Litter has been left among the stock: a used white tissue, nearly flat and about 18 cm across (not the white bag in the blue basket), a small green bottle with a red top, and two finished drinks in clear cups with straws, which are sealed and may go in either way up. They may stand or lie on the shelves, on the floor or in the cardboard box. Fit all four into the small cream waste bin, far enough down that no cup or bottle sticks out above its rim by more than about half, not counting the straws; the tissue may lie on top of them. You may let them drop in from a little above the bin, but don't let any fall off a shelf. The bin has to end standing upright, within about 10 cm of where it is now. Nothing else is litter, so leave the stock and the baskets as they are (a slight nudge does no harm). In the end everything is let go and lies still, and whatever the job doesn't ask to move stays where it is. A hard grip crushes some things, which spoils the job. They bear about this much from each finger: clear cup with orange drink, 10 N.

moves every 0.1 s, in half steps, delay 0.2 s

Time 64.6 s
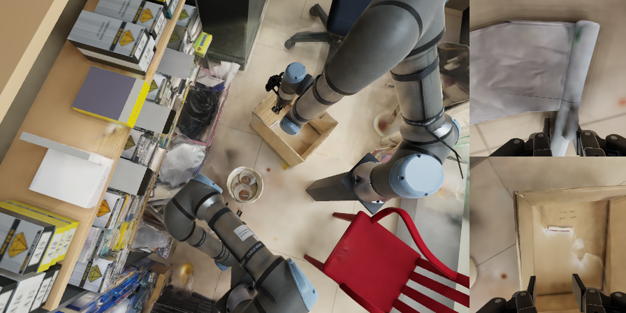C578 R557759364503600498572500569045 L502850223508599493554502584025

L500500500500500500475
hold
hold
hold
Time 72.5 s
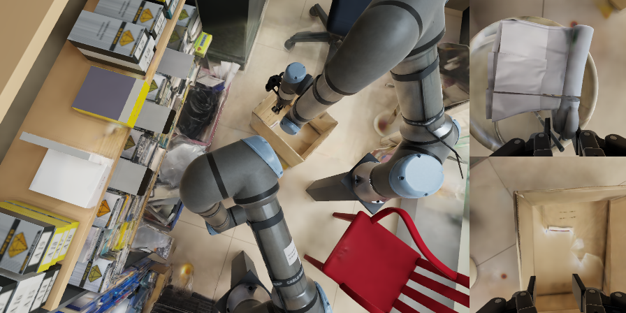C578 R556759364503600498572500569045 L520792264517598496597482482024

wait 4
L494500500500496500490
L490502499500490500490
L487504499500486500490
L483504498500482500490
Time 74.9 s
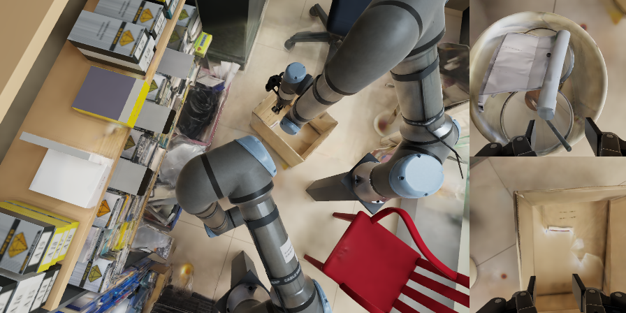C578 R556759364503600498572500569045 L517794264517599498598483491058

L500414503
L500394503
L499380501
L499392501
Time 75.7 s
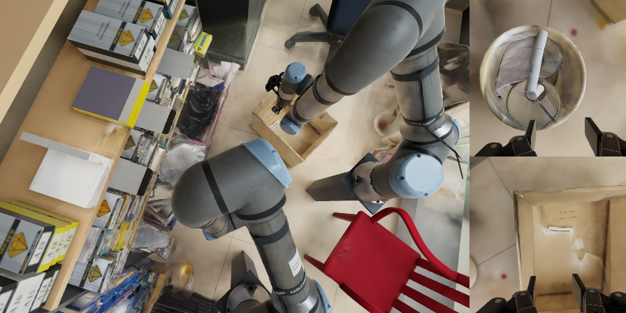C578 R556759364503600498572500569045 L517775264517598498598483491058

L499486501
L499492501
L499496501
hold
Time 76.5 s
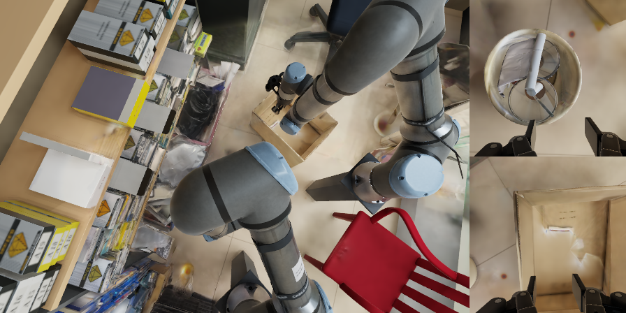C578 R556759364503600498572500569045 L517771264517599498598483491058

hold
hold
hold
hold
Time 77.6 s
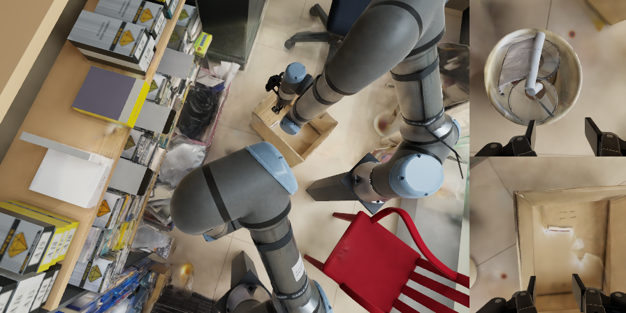C578 R556759364503600498572500569045 L517771264517599498598483491058

hold
hold
hold
hold
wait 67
done
